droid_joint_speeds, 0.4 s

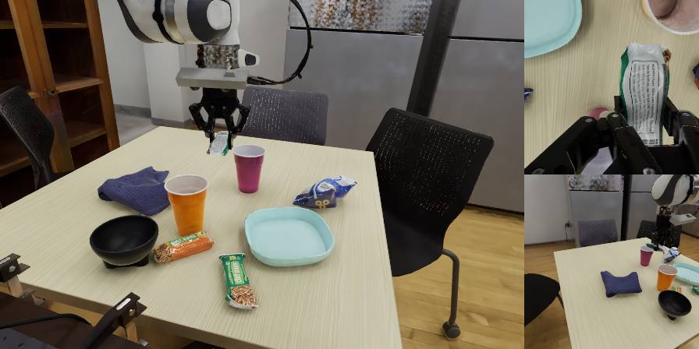R joints 6 33 -10 -108 6 141 -21, 637 -36 174, 1 -1 -100, -22 98 -1, 39. Camera -3 -340 435, 86 27 -43, 32 -95 4

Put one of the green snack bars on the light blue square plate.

[-0.16, 0.01, 0.01, -0.16, 0.01, 0.17, -0.29, 1.00]
